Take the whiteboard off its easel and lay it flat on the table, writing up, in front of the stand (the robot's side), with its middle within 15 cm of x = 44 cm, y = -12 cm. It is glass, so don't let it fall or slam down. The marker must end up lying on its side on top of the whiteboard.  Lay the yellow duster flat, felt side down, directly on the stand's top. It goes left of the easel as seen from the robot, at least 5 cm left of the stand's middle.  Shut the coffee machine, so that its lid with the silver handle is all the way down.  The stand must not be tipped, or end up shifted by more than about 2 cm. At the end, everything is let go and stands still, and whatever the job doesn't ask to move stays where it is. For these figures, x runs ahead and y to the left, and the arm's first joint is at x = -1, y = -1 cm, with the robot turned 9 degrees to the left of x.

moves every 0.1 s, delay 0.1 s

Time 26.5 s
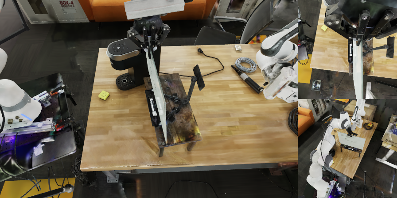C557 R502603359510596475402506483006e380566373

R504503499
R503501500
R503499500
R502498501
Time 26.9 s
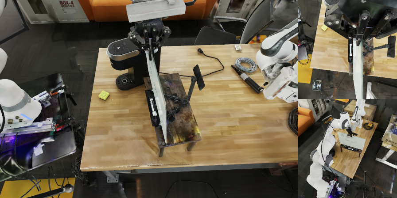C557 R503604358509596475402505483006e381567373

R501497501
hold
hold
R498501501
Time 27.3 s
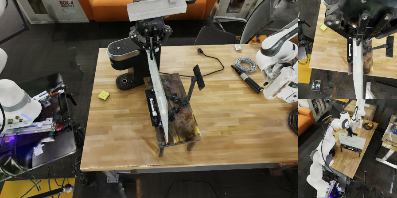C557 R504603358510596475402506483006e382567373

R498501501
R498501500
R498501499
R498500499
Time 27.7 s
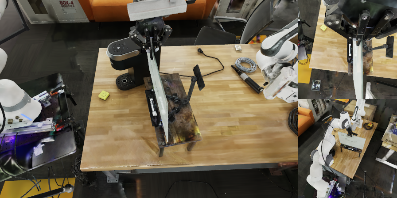C557 R504604359510596475402506483006e382567373

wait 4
R494500499500502501495
R489499498500504502495
R476499495500512503495
R464498493500520504495
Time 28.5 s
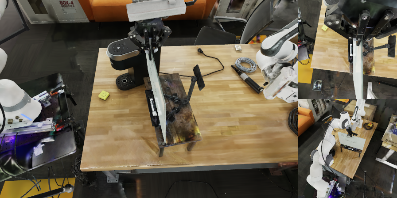C557 R502604358507597475401504485006e382567373

R453497492500533503495
R446496492500543503495
R445497493500550502495
R447499494500554501495
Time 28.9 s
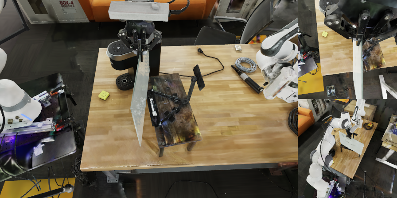C557 R492603355496597475401500516006e380566373

R455501495499556500495
R462503496499557500495
R468503497499558500495
R473503498499558501495
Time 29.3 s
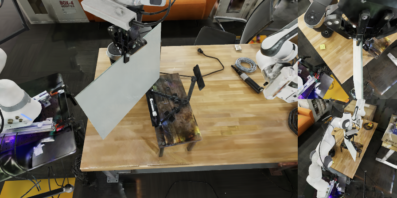C557 R480603354483597482424499566006e378565372

R479501499499558501495
R483499500499558501495
R489500500499558501495
R493501500499559502495
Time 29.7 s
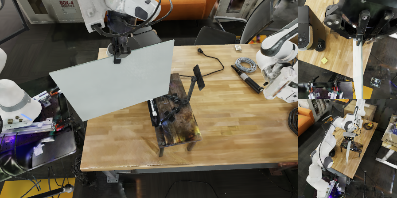C557 R474603354476597494472500596006e378565370

R496503500500559502495
R497504500500559502495
R497506500500559502495
R497507500500559502495
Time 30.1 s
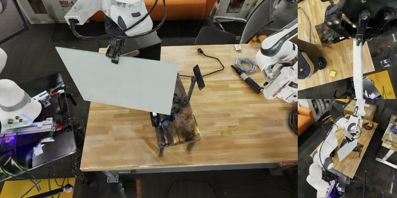C557 R474602354477597507528500596006e379565368

R496512501501559502495
R493515503502559501495
R487525504503554500495
R482535506504549500495
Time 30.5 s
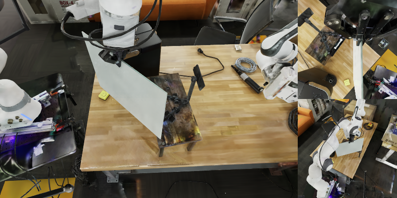C557 R477605352485597517575500566006e375564366

R477551509505541498495
R473564511506535497495
R474574514507528496495
R476579515507522495495
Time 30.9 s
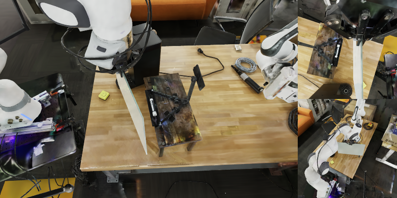C557 R478617350497597522594495534006e365558367

R481581516506515494495
R486581516506511492495
R491579516505507491495
R493576515505505491495
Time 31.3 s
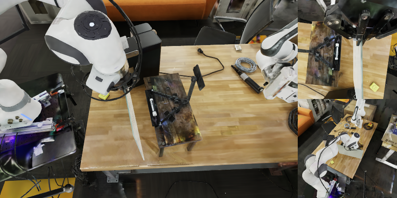C557 R478641351507596526597487521006e359556367

R494565514504503492495
R495557512504502494495
R496544511503502497495
R497534510503502498495
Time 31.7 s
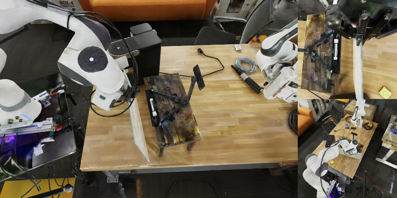C557 R480661353515595528596479520006e362557367

R496522509502502499495
R494513509502502499495
R492509508502502499495
R491507508503502499495
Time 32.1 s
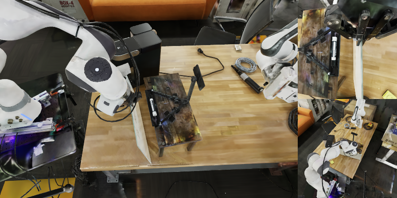C557 R481669353516595527596479520006e366558368

R490505508503502499495
R489504508503502500495
R488504508502502500495
R488504508502502500495
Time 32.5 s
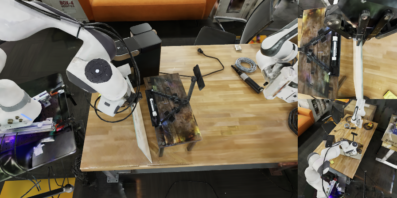C557 R482669353516595528595478520006e366559368

R488504508502502500495
R488503507
R488501505
R490500504
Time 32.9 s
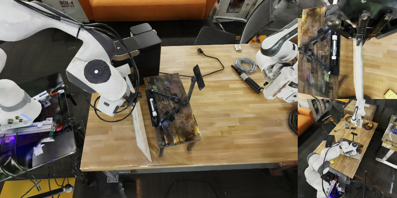C557 R481670355517594529596477519006e366558368

R492500503
R495500502
R498500500
hold
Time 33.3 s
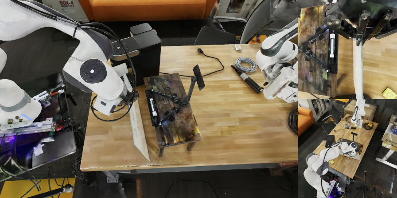C557 R478670356517594529596477518006e364557368

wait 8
R497502498501501499495
R492504497501501497495
R479508495502501493495
R466512493502500488495
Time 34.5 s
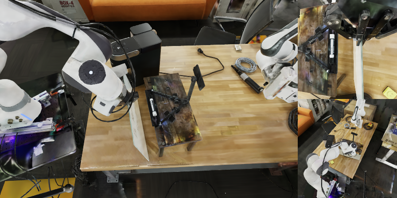C557 R478670355518594530596476516006e362557367

R453517491501499485495
R445521491501498484495
R441526491500498484495
R439529490500498484495
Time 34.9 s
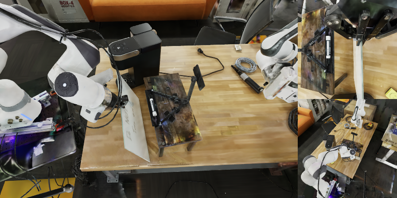C557 R470673353532589534591462514006e354554367

R440533490499498485495
R440536490499498486495
R443539490498498487495
R445542491498499487495
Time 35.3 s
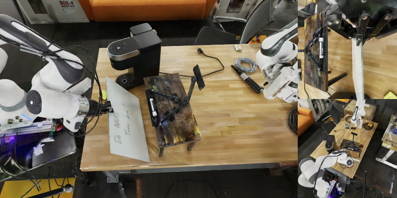C557 R456680351547580537583446512006e346553367

R448544491498499488495
R450547491498498488495
R453549491499498490495
R454554491499498491495
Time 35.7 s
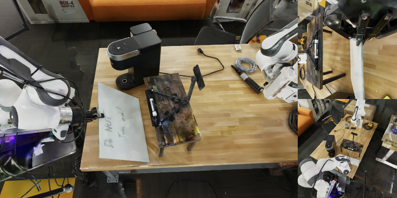C557 R445688349560571538573432510006e346553365

R455559491498498493495
R455564491498498495495
R456569491498498498495
R457574491497499501495
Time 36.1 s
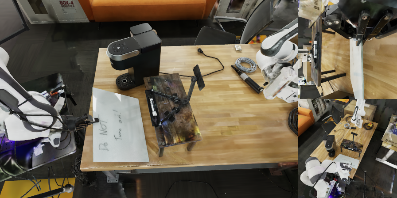C557 R437697348570559539561422509006e353555361

R460576492497499503494
R462576493497499505493
R466572494498498507492
R470569495498498508491
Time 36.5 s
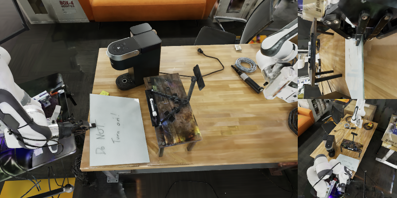C557 R431709346575554539556417509010e367561356

R473563496498498508490
R475559497498498508489
R476555499498498508488
R476551500498498509486
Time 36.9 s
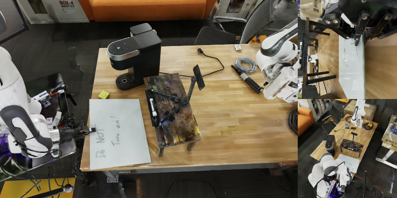C557 R429720345575554539555417509014e379569351

R477546501499498509486
R477542503499498509485
R478536503499498508490
R478531504499499508490
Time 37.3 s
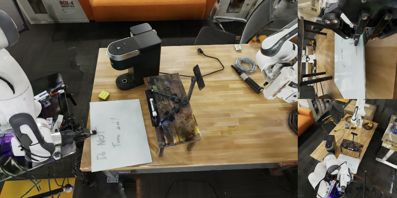C557 R428725344575554539555417509017e384574349

R478528505499499508490e517515502
R478526505499499508490e515513503
R478525505499498508490
R478524504499498509490
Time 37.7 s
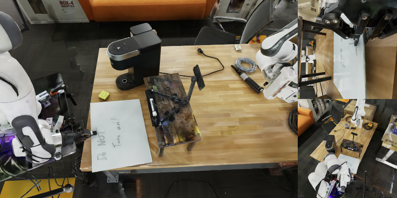C557 R428727344575554539555417509017e386576348

R478522504499498508490
R479519504499498507490
R483513504499499506490
R489506502499499504490
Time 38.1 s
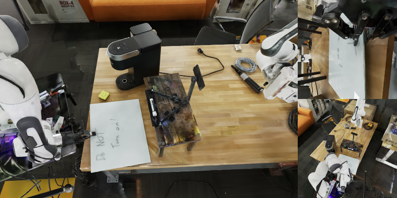C557 R425732344572557539559420510019e389579349

R500500500500500500490
hold
hold
hold
R500499500500500500514
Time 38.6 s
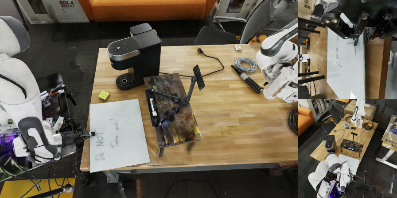C557 R424733345571558539559420510020e389579349

R501499500500500501505
R499499500500500502505
R497499499499500503500
R495498498500501504500
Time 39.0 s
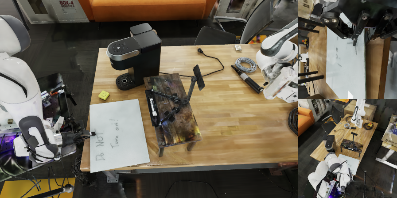C557 R424733345570559539560421511024e389579350

R492498498499501505500
R488498497499501506500
R485498497498500507500
R481498496498500509500
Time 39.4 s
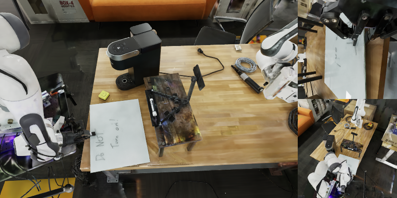C557 R424733345568562539563423511024e389578351

R478498496498500510500
R477496496498500511500
R500500500500500500500
R500500500
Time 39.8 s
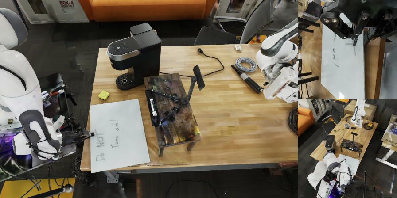C557 R422733344565566538567427512024e388576353

R502500501
R502500501
R500498501501500498500
R498497500
R496496500500500499500
R493495499500500500500
R489493499500500502500
R485490498500500504500
R487479499498500513511
